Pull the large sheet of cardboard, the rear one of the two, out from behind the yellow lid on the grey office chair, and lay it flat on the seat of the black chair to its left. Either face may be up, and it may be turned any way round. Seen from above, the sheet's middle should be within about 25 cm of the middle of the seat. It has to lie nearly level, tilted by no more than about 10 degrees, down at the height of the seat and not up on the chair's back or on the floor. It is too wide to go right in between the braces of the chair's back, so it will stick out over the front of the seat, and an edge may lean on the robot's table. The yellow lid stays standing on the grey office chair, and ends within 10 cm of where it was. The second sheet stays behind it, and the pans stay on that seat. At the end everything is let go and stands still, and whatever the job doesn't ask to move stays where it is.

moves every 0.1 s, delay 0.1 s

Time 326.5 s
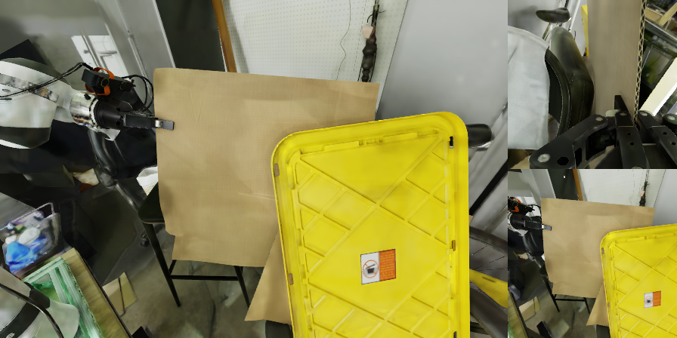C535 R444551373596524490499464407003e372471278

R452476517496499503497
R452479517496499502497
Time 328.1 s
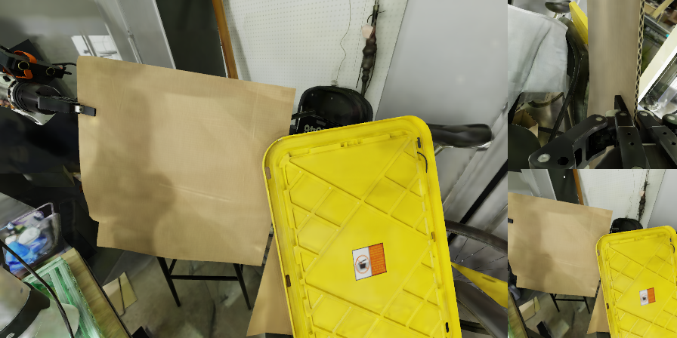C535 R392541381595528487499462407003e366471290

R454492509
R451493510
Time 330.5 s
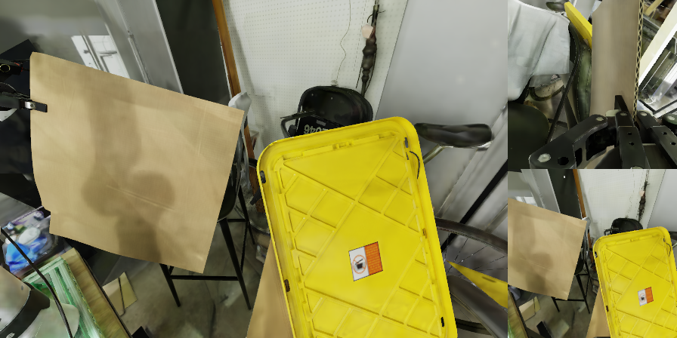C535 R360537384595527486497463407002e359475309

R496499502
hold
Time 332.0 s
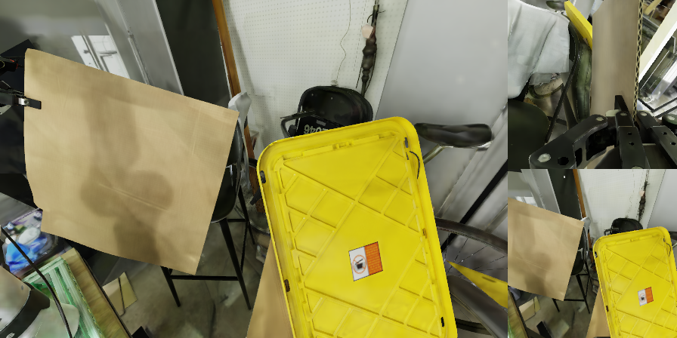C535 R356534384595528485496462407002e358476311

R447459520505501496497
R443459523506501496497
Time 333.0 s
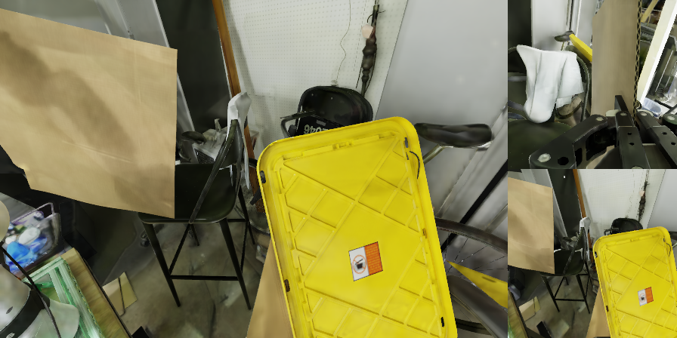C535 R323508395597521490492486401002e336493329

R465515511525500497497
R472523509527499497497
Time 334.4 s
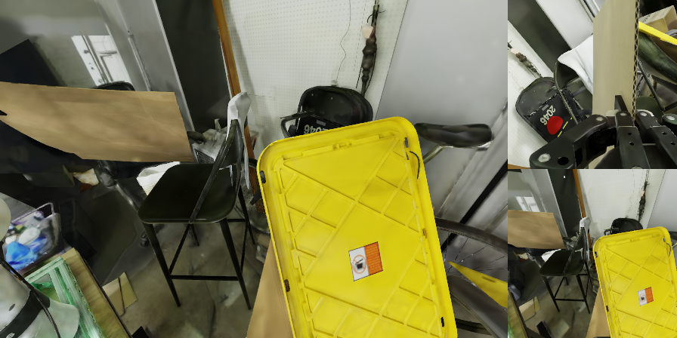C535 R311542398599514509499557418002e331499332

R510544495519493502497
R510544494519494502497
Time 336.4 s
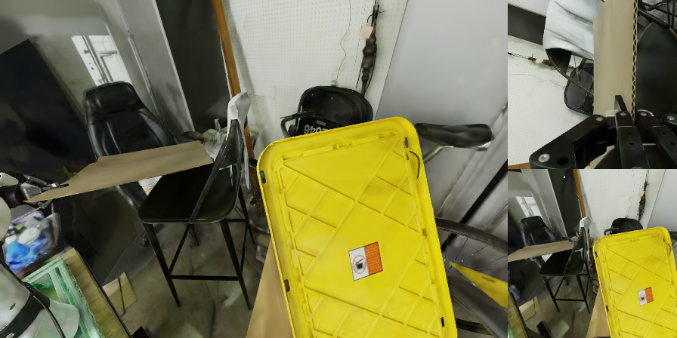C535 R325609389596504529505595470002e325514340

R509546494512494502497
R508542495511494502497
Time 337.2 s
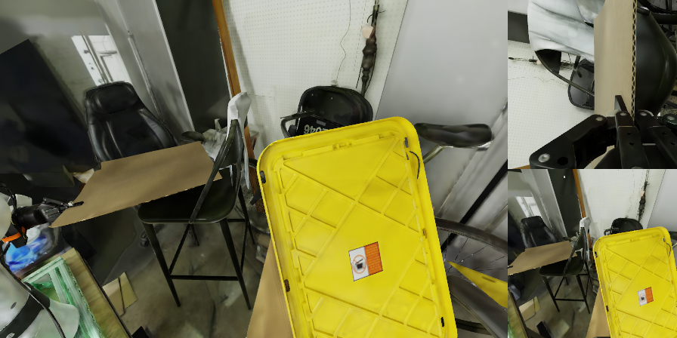C535 R330627385594502533504598483002e321525343

R501517499505496502497
R501517499505496502497
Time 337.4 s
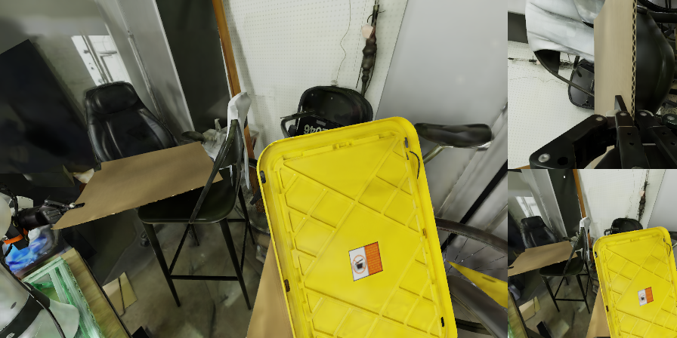C535 R331628385594502533504599484002e321526343

R501517499505497503497
R501516499505497503497
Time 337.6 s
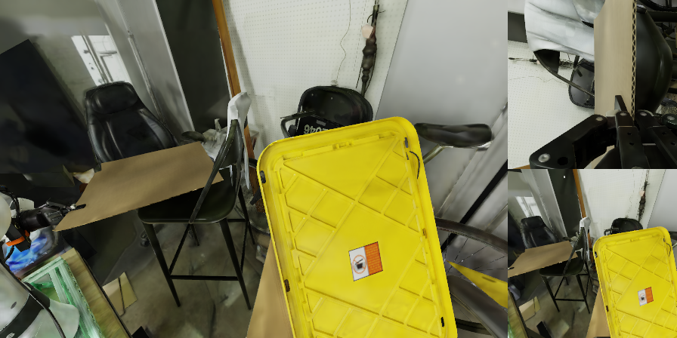C535 R331630385594501534504599485002e320527343

R500513500504497502497
R499510501503497502497
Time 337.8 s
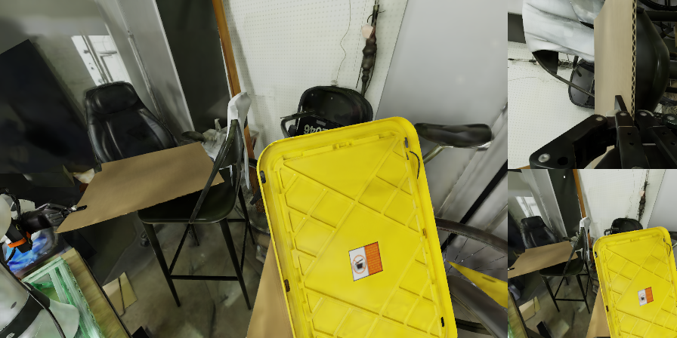C535 R332631384594501534504599485002e320527344

R498508501503497502497
R497508501503497502497
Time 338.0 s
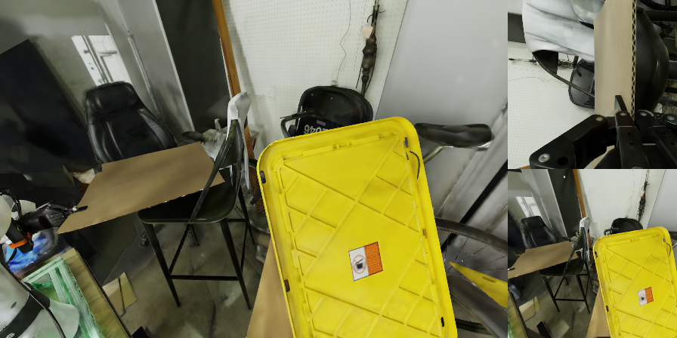C535 R332631384594501534504599486002e320528344

R497508501503497502497
R497508501503497502497
R498506501503498502497
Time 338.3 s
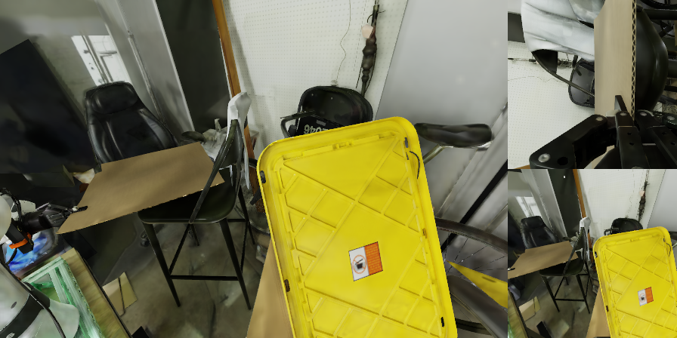C535 R332632385594502535503599486002e320528343

R499504500
hold
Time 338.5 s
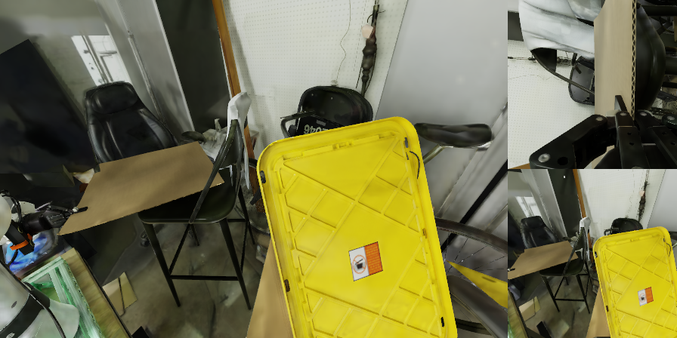C535 R331633385593502536503599488002e319528343

hold
hold
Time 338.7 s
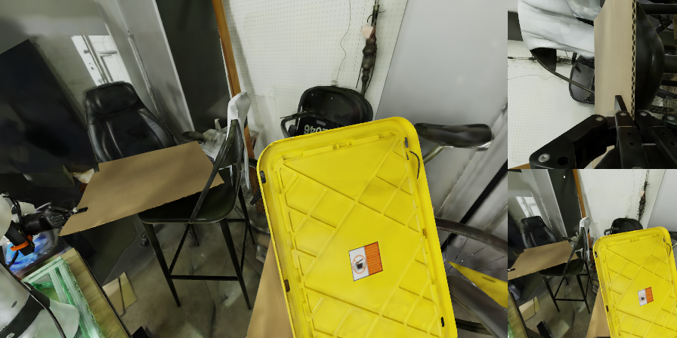C535 R331633385593502536502599489002e319528343

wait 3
R502506498
R504512497501500501497
R507520495502500501497
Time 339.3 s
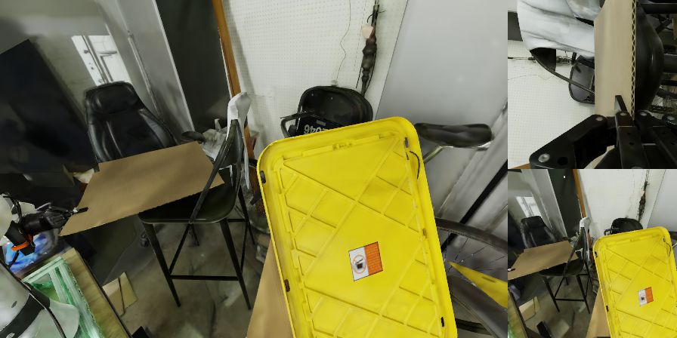C535 R331634385593502536502599489002e319529343

R509525494503500501497
R509528493503500501497
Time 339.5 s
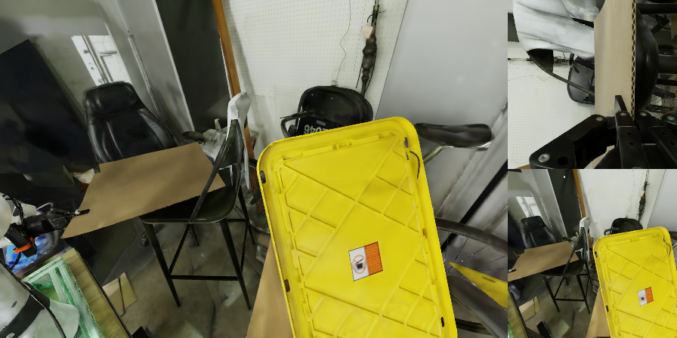C535 R332637384593503536501599490002e319530343

R508527494503500501497
R505520496
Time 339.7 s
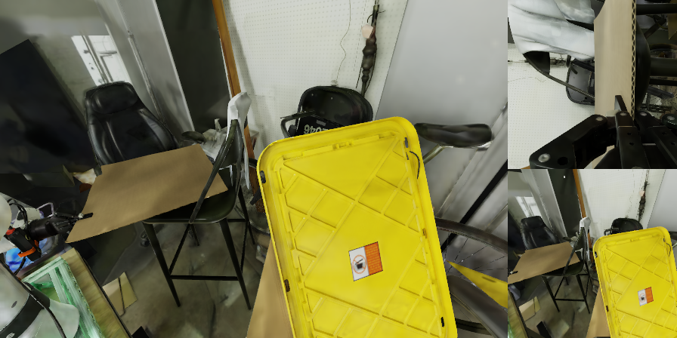C535 R334641383593503536500600491002e319532344

R503517497
R503514498502500500497
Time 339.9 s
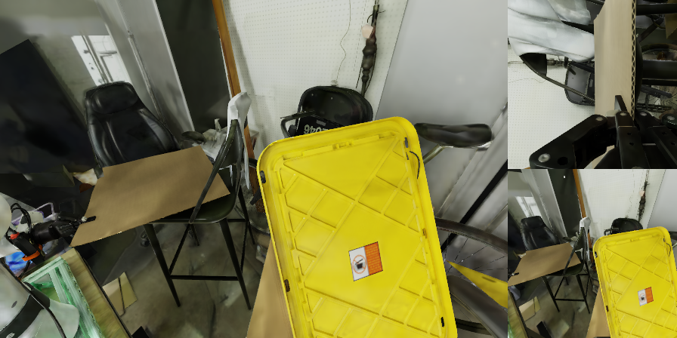C535 R336644382593503537500600492002e318534344

R502513498
R502512499502500500497
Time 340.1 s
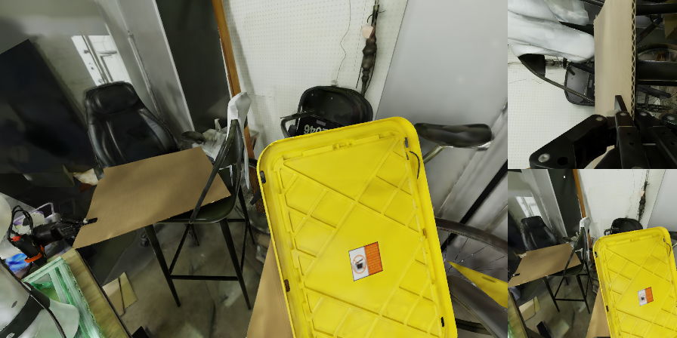C535 R336646382593503537499600493002e318536345

R502511499
R502510499
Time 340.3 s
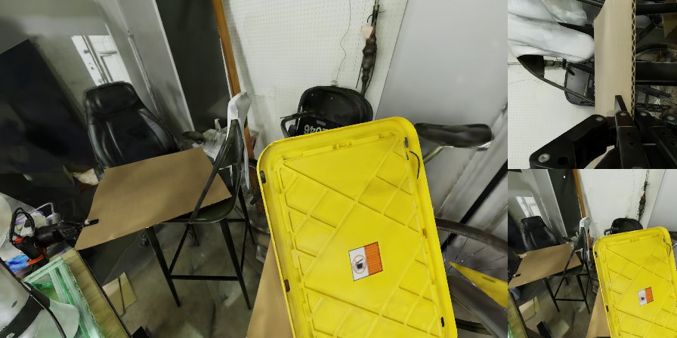C535 R337648381593503537499600494002e318537345

R502508499
R502508499501501500497
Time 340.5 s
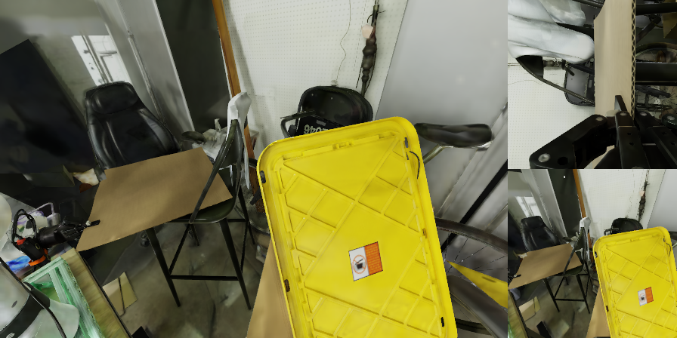C535 R337649381593503537499600494002e318538345

R502508499
R502507499
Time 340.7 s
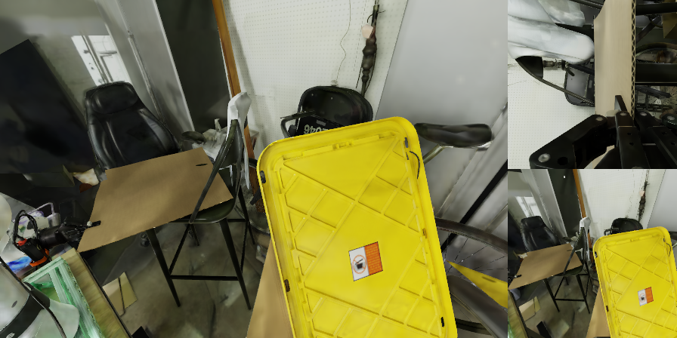C535 R338650381593503537499600495002e318539345

R501506499
R500505499
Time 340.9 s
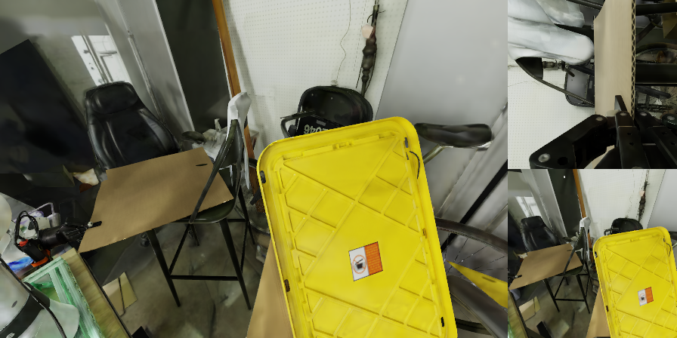C535 R338650381593502536499600495002e318539345

R499504499
R498503499
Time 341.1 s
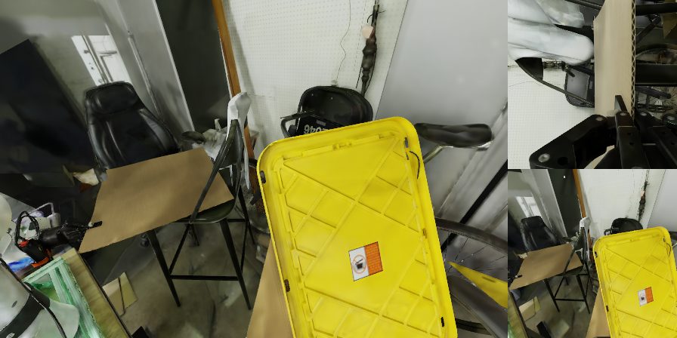C535 R339651381593502536499600495002e317540345

R498503499
R499503498
R499503498
R499502498
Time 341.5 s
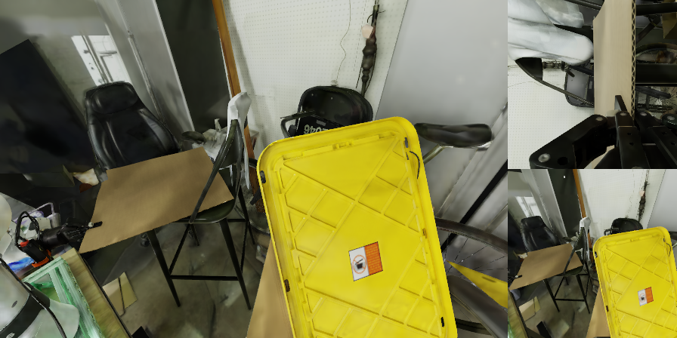C535 R338651381593502536499600495002e317540345

hold
hold
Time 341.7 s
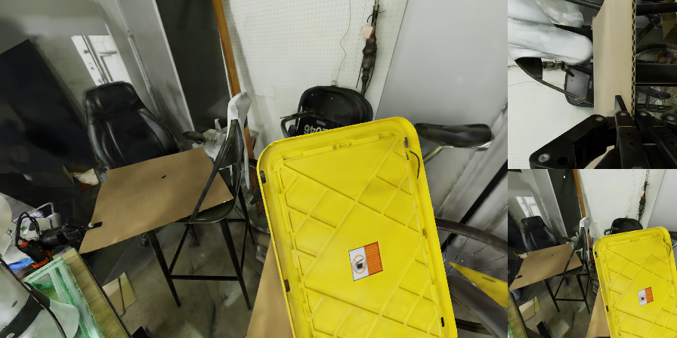C535 R338651381593502536499600495002e317540345

hold
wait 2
R500500499500500501534
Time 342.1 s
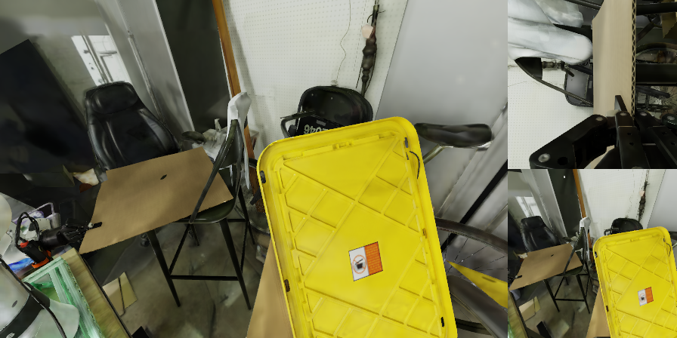C535 R338651381593502536499600495002e317541345

R500499499500500501534
R501499499500500501532
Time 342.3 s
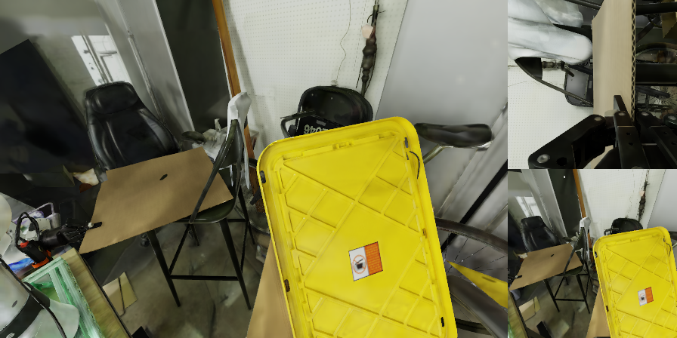C535 R338651381593502536499600495009e317541345

R501499499500500501523
R501499499500500501514
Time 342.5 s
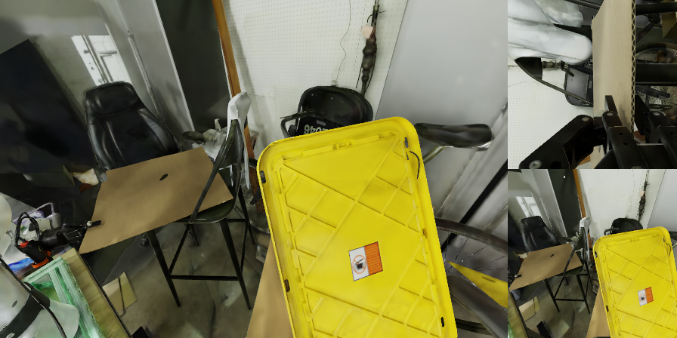C535 R338651381593502536499600495026e317541345

R501499499500500500506
hold
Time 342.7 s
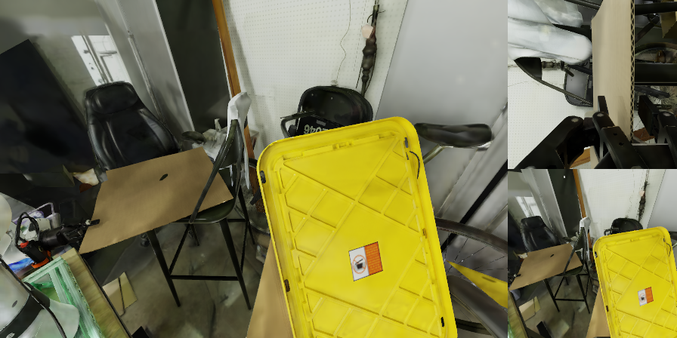C535 R338652381593503536499600495036e317541345

hold
hold
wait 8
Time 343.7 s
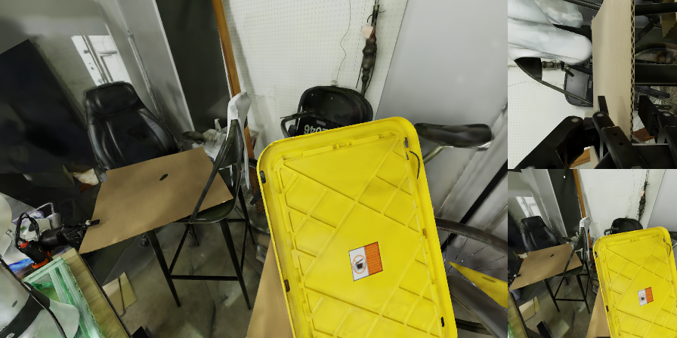C535 R338651381593502537499600495036e317540345

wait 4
R493501498
R486501495
R474501491
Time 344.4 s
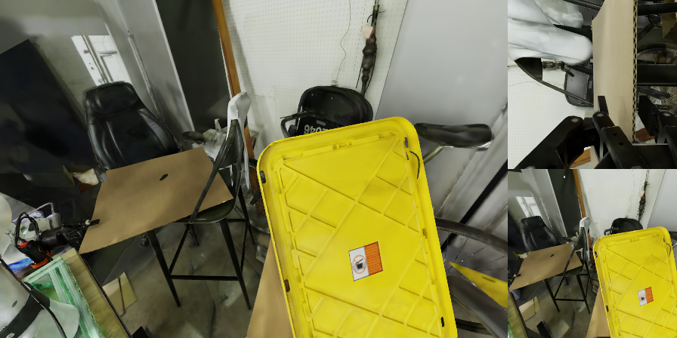C535 R338651381593503536499600495036e317540345

R464501488
R457499486
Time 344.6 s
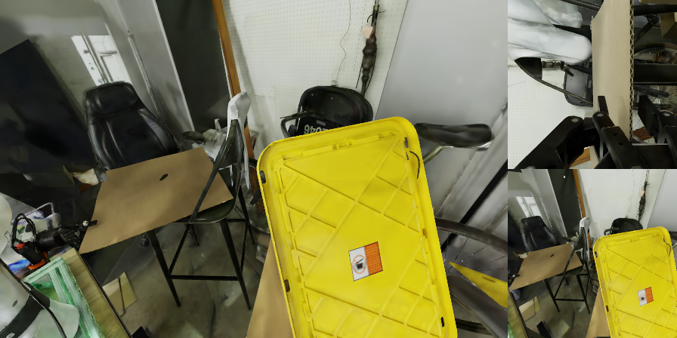C535 R335651379593503537498600495036e316540343

R455497485
R459493486499501497540
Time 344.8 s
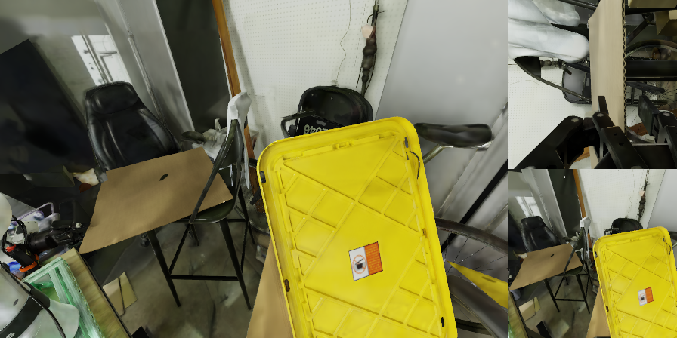C535 R329651377593505538496600496036e313540341

R465492489499502497540
R472492491498502496540
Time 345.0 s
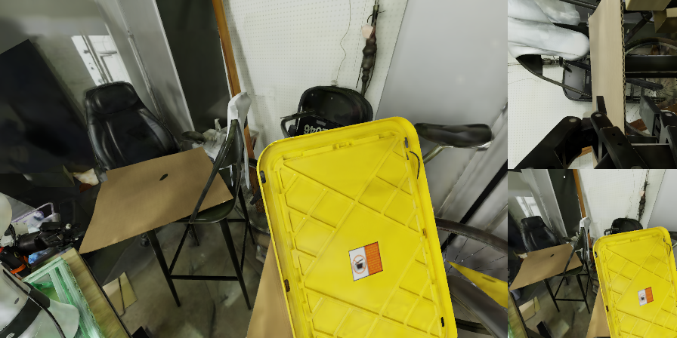C535 R323649375592505538495600497044e311540338

R482495495498503496539
R483488495498503496530
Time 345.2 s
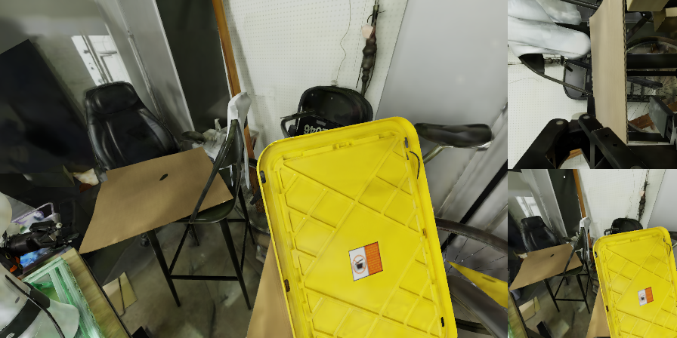C535 R319647373592506538495600497061e310540337

R482479494498502496521
R485482495498502496513
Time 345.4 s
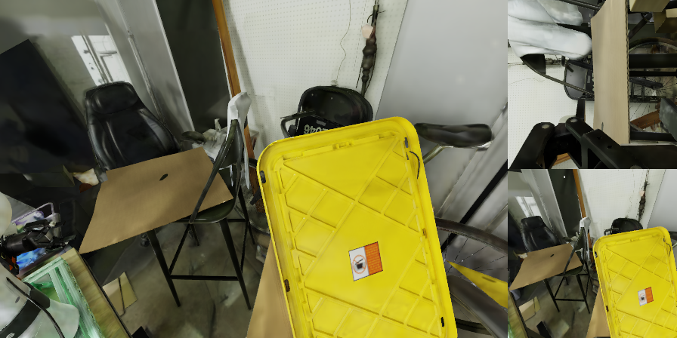C535 R317646373592505538496600497079e310540336

R488486497498501496500
R493491499498501497500
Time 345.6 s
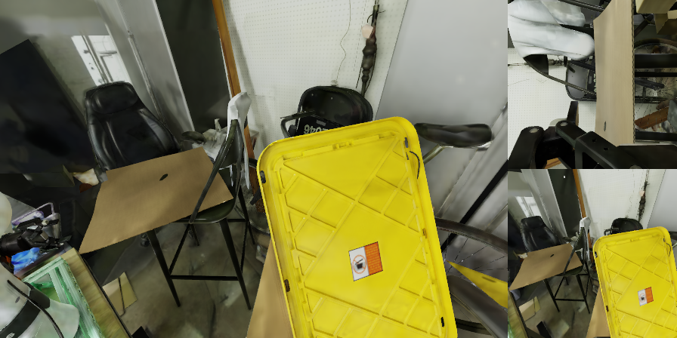C535 R315644372593505537496600497087e309539336

R496494500498501497500
R497496500498502497500
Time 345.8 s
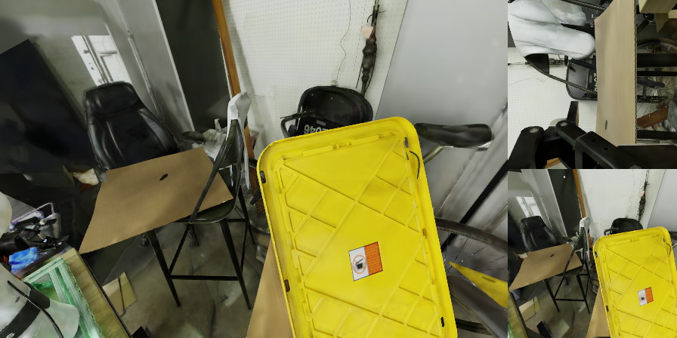C535 R315643371593505538496600497087e309539335

R497496500498502497500
R497497500499502497500
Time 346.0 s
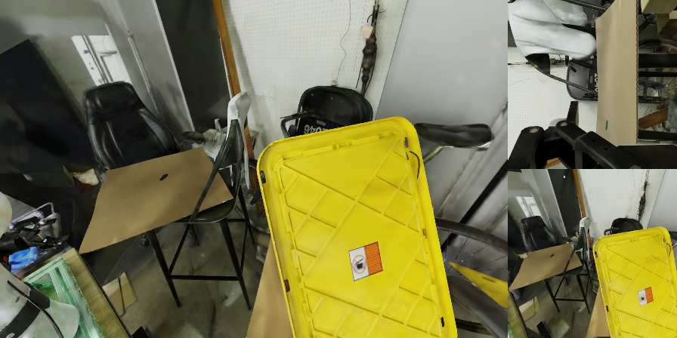C535 R315642372593504537497600496087e309539335

R498500500
R499502499
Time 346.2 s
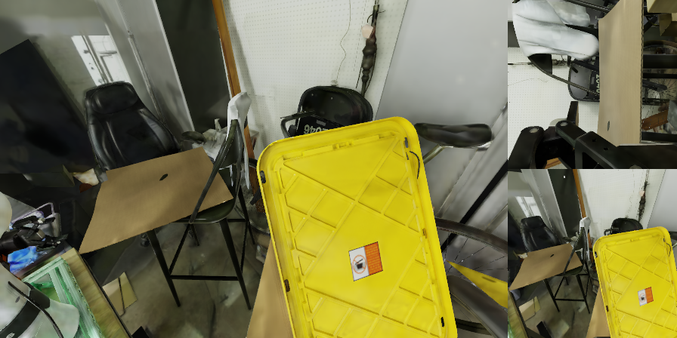C535 R314641372593503537498600496087e309539335

R500504499
R500505499
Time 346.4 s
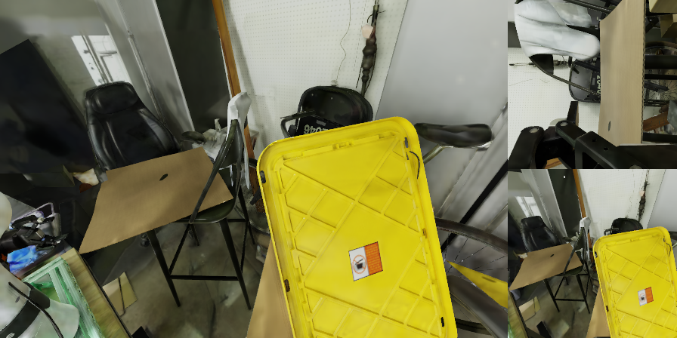C535 R314641372593503536499600495087e309539335

R500503500
hold
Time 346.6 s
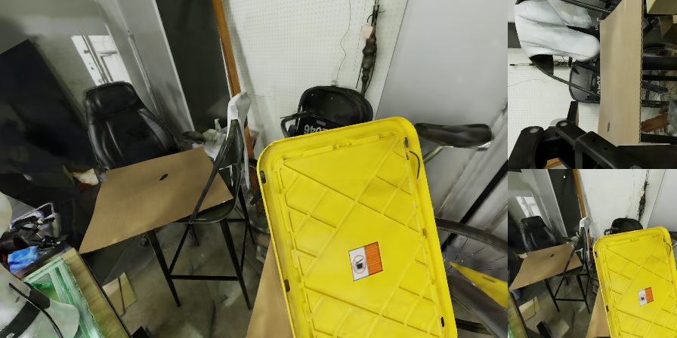C535 R314642371593503536499600495087e309540335

hold
hold
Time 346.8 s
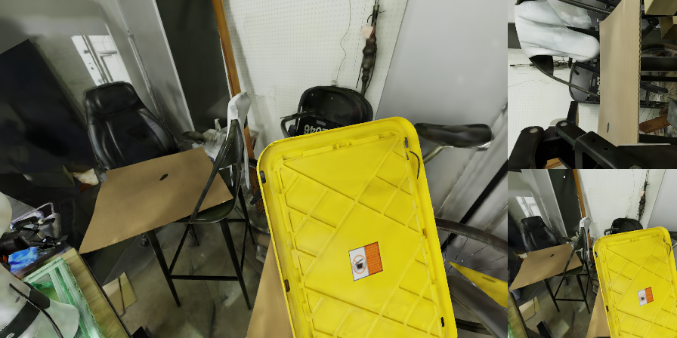C535 R314642371593502536499600495087e309541335

hold
hold
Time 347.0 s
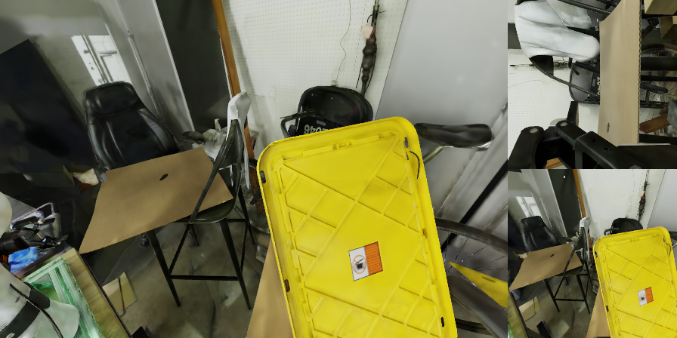C535 R314642371593502535499600495087e309541335

hold
hold
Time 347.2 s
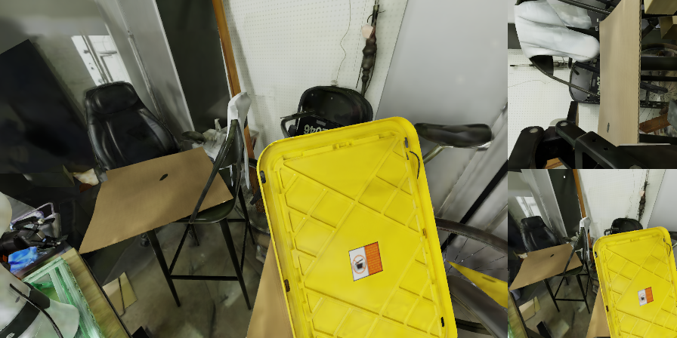C535 R314642371593502535499600495087e309541335

hold
hold
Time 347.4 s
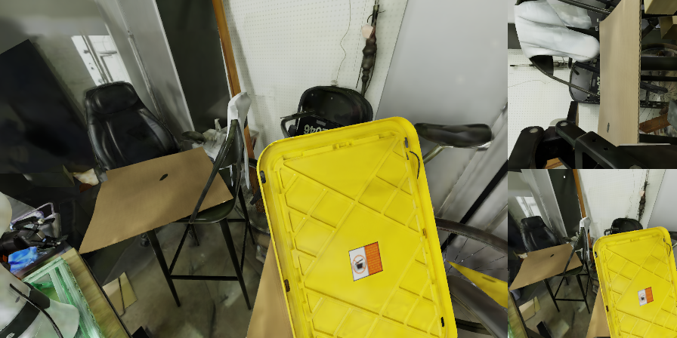C535 R314642371593502535499600495087e309541335

hold
hold
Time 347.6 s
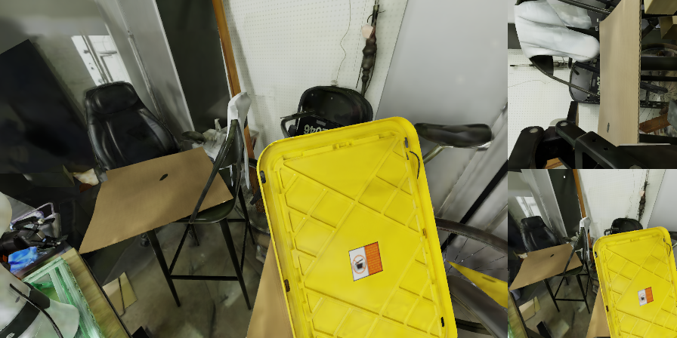C535 R314642371593502535499600495087e309541335

hold
hold
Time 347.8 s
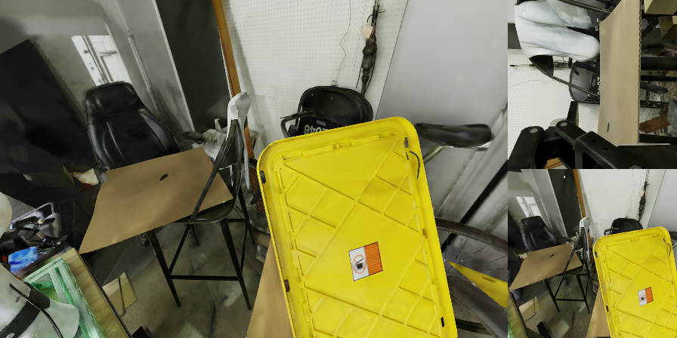C535 R314642371593502535499600495087e309541335

hold
hold
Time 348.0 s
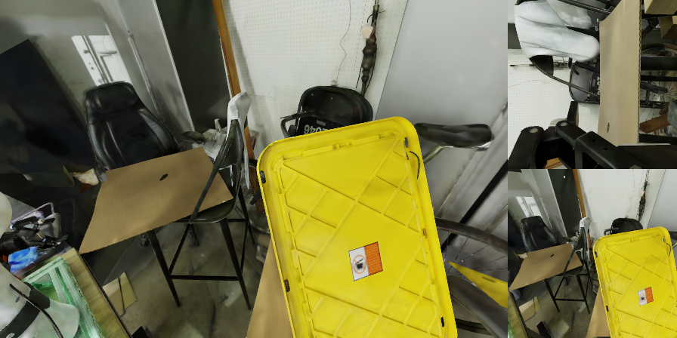C535 R314642371593502535499600495087e309541335

done
